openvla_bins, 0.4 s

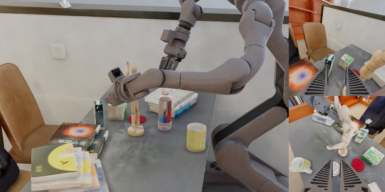R 78 -72 1793, -39 92 -5, -67 -24 71, 23. L -130 10 1702, -30 13 94, 86 -39 33, 55. Camera 845, 0 -93 -38

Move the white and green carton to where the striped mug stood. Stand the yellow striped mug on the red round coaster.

155 139 105 125 103 119 51 110 123 142 116 137 133 115
